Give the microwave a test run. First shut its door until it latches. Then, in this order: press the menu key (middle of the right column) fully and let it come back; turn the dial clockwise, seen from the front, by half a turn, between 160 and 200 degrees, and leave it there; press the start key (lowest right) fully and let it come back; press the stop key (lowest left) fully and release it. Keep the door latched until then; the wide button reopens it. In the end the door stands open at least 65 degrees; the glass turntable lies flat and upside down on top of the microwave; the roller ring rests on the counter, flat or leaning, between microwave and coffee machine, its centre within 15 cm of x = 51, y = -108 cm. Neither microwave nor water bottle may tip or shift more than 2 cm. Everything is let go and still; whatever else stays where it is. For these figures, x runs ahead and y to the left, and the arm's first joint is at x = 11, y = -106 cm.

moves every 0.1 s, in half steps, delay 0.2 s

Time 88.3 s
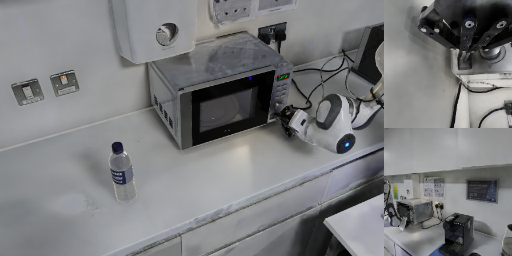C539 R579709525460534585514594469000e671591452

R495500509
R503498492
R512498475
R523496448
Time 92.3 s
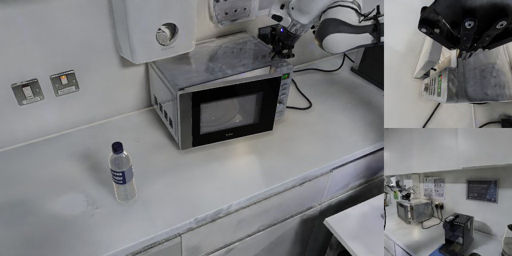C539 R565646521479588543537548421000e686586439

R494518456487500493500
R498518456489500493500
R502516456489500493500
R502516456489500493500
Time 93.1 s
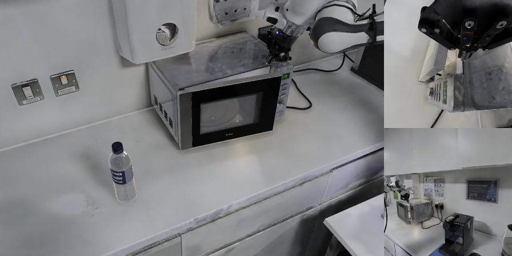C539 R563648516481590539539543419000e684586440

R504500504
R504498504
R502498504
R502498504
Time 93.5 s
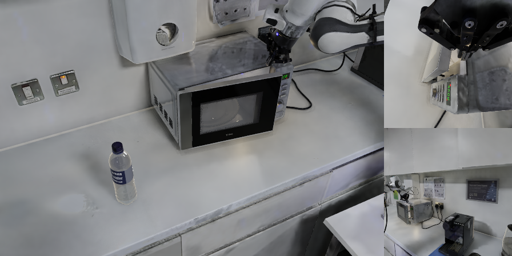C539 R564648516482591538539542418000e684586440

R502498504
R502498504
R502498504
R502498502
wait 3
R499514508
R495530515
R494546517
R490560517
R488564503
R493562489
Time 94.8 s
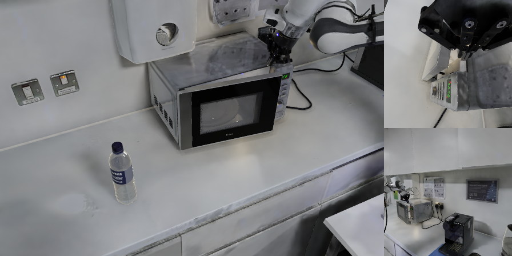C539 R565651517483591538539541418000e684586440

R502544458
R510526433504496502500
R515512410504496504500
R522504395506494503500
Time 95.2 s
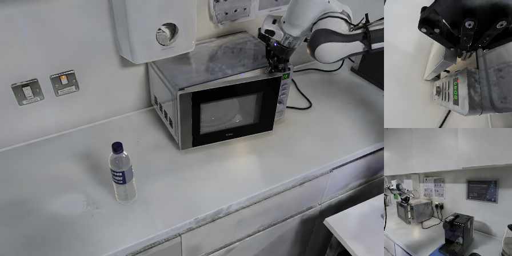C539 R564658515483592536539540417000e683586440

R526502391506494503500
R526502391506494503500
R524504393504496504500
R520504396504496502500
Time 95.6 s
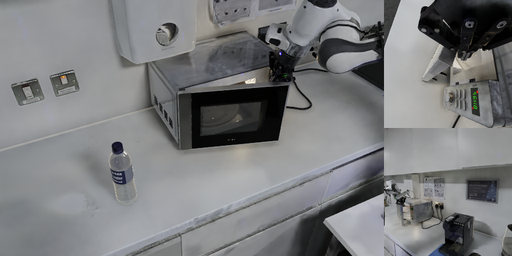C539 R566659500481592536542540418000e689585435

R516506398504496502500
R512506396504496500500
R508506397504496500500
R504506397
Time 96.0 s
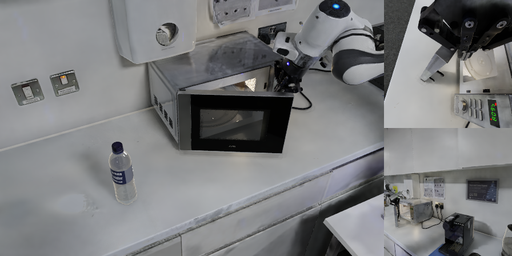C539 R567659485479591536543541420000e695585431

R498506398504496500500
R494506400
R488506401502496500500
R485506403
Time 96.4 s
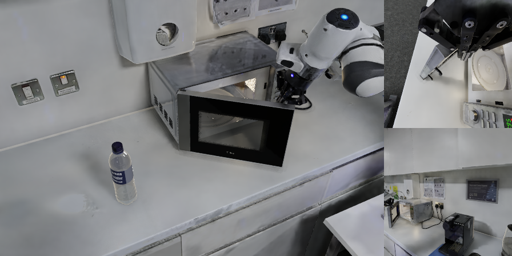C539 R565659470478591535546542421000e697585428

R477506406504496500500
R469504407504496500500
R457504410506496501500
R447506413510496503500
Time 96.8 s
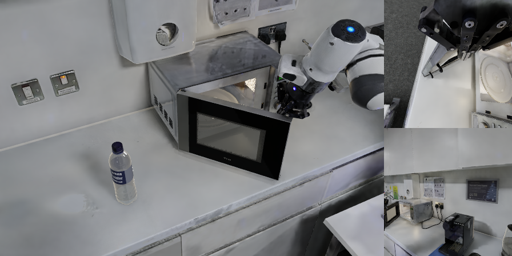C539 R563659455477591535548542423000e696585427

R440510415513496505500
R436512416513496505500
R430512418513496507500
R424512421513498507500
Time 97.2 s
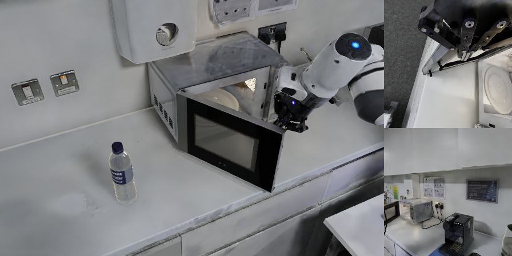C539 R557660443474588538549547426000e692585427

R420510423513498507500
R416510426513496507500
R415510428513496509500
R413512432513496509500
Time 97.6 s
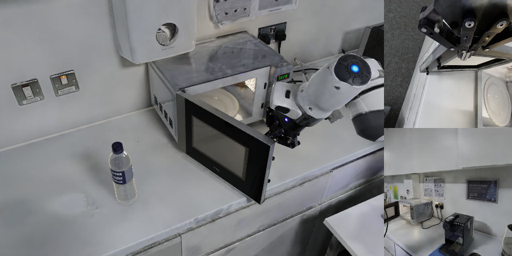C539 R550661433470585543548552430000e685586427

R413512436513498509500
R414512440511498507500
R431514454513498511500
R449518469515500513500
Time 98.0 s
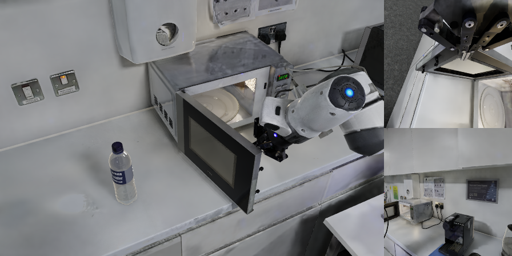C539 R538661424465580548547560435000e674588429

R492518499517502512500
R530516519515504511500
R558514537515506511500
R577512551515506511500
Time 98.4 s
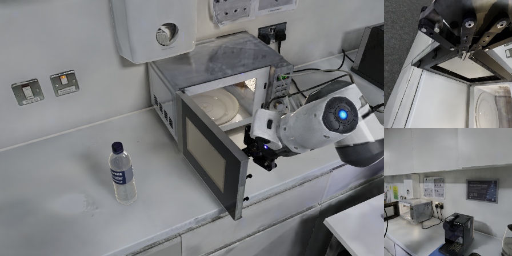C539 R534664423462575554544566439000e670589430

R577514567517506512528
R572520575517504514528
R550532582515502515525
R532542583513502515516
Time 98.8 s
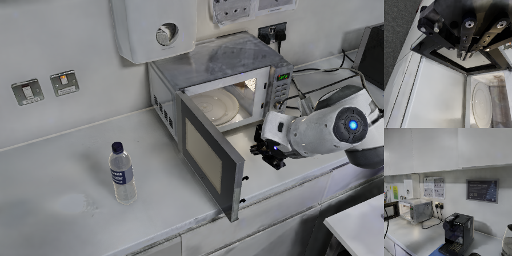C539 R543666431463570561539571442011e676588429

R512550583511502513508
R496556579511502513500
R483558574509500511500
R475562569509500509500
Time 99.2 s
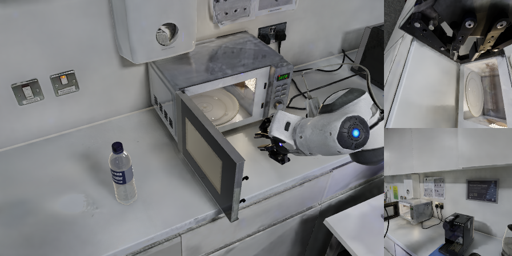C539 R547671445463563568533578446028e679587429

R468568565507498509500
R464570566507498507500
R464572564505498508500
R464572564505500508500
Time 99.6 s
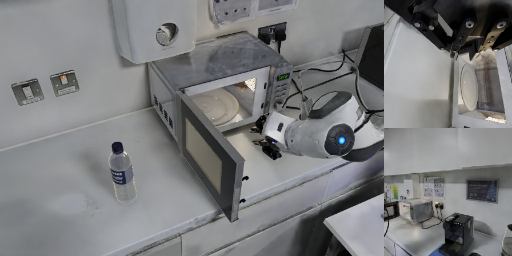C539 R545677458463557573528582450028e674588432

R460570564505500508500
R458568562505500508500
R456568565505500508500
R454566565507500507500
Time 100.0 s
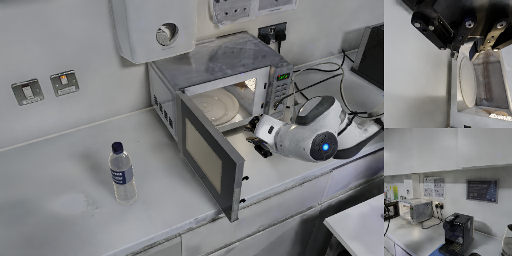C539 R543684469463553577524585453028e668590436

R452564567505500506500
R452562569505500506500
R448558569
R448554567
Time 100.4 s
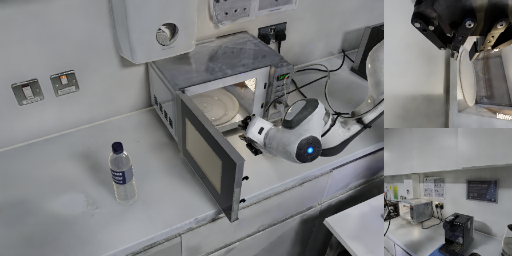C539 R539692480464549579521587456028e660594441

R456544544
R457540534
R458536526498492502500
R460534522498492502500
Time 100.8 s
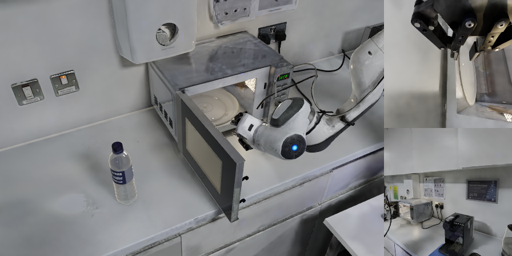C539 R534697493466546582519589458028e654598447

R462536520496492502500
R467534509494492501500
R468532505494492501500
R472530501496490500500
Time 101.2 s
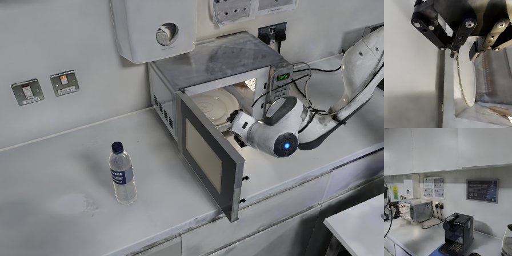C539 R532698498466545582519589459028e651601449

R472530501496490500500
R474530503496490500500
R474530503494490501500
R474530501494490501500
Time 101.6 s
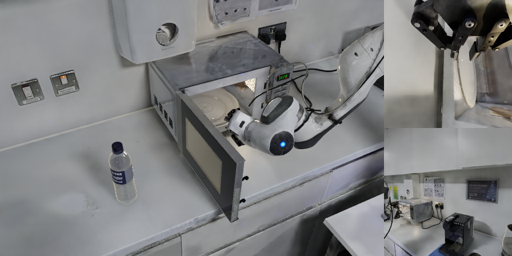C539 R530699501466545583518589459028e649602451

R476528496494490501500
R477526490496490500500
R481526486496490498500
R482524484496490498500
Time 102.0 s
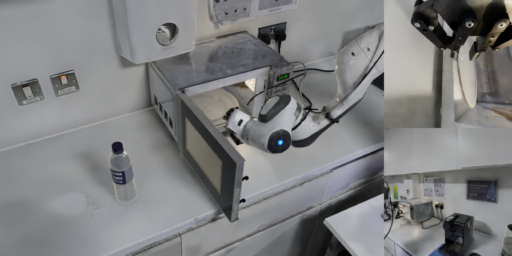C539 R529700503466545582518589458028e649603451

R482524484496490498500
R482522484496490498500
R485520487498492498500
R489514493498494500500
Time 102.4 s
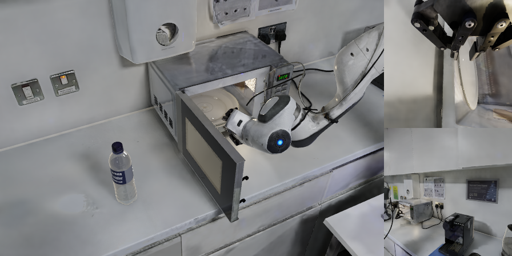C539 R528701502465546581519589458028e648603452

R494508497
hold
hold
R502496498
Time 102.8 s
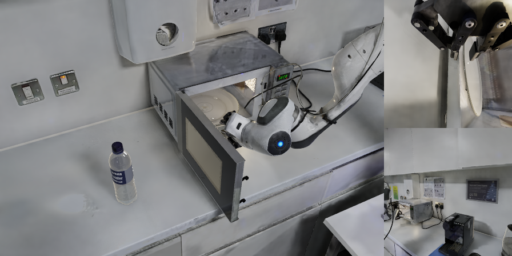C539 R527704501463547580520588457028e647604452

R502496498
R502498498
R502498498
R502498498
R502498498
R502498498
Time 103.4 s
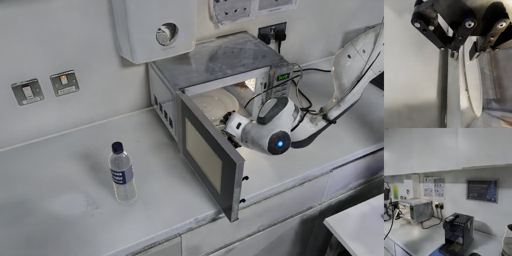C539 R527703501462547580520588457028e647604452

R504498500
R504498500
R504498502
R504498502
R501498508
R496496517
R492496523
R486498525
R484500526
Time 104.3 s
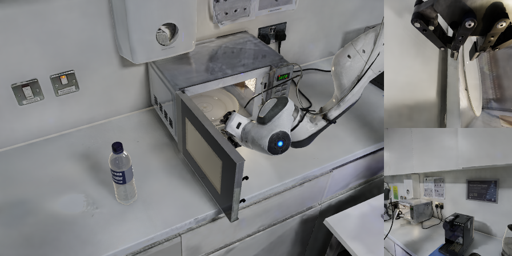C539 R527703502463547580520588458028e647604452

R482502524
R480506522
R480508522
R482512518
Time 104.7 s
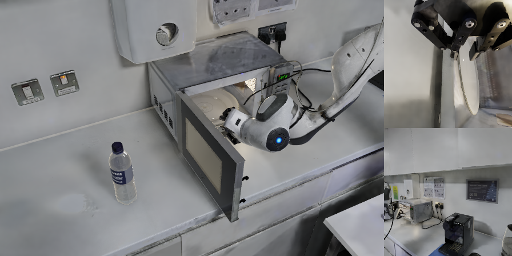C539 R526701506463546581518589458028e647605453

R483512514
R485504513502496496500
R485496511504496498500
R485488513506498499500
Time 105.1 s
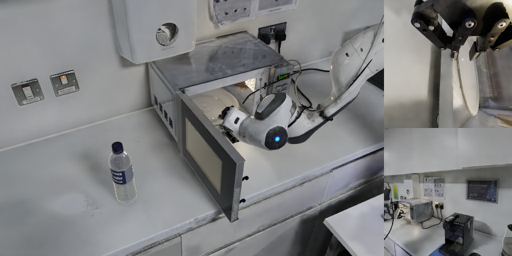C539 R525702507462546581518589458028e646605453

R487480515508498501500
R484478524515500505500
R483478532521500508500
R482478540525502510500
